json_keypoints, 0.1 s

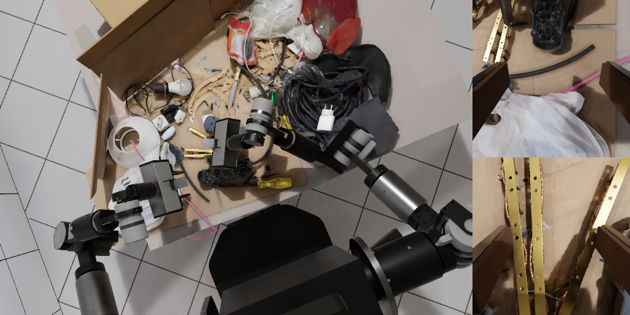R 477 52 36, 19 41 -89, 88 -47 -2, 54. L 393 160 159, -4 -35 -94, -100 10 1, 60. Camera 318 20 1419, 7 -2 -100, -38 -92 0
{"right": {"points": [454.1, 3.4, 143.3, 444.7, 69.7, 37.1, 510.2, 35.2, 35.6]}, "left": {"points": [397.7, 201.5, 271.2, 353.1, 163.9, 159.0, 432.5, 156.1, 158.5]}}

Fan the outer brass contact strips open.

{"right": {"points": [451.2, 4.4, 143.2, 437.6, 73.1, 37.1, 511.7, 34.1, 35.5]}, "left": {"points": [397.7, 201.6, 271.2, 353.0, 163.9, 159.0, 432.7, 156.1, 158.4]}}
